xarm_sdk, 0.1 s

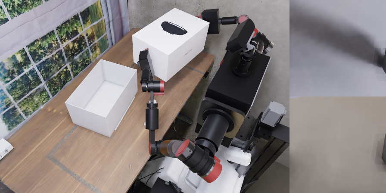R 398 -528 344, 94 13 -32, -33 6 -94, 63. L 483 -118 338, 45 -87 -21, 33 -5 94, 62. Camera -28 759 1190, 34 -55 -76, -85 -52 0
right.set_servo_cartesian([398.3, -528.1, 344.1, -108.8, 5.5, -84.1])
right.set_gripper_position(760)
left.set_servo_cartesian([482.6, -118.0, 338.2, 102.5, 15.3, 30.6])
left.set_gripper_position(751)

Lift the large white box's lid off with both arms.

right.set_servo_cartesian([395.0, -527.0, 333.9, -108.7, 6.2, -83.3])
right.set_gripper_position(752)
left.set_servo_cartesian([477.0, -127.2, 328.3, 102.5, 15.8, 29.7])
left.set_gripper_position(748)
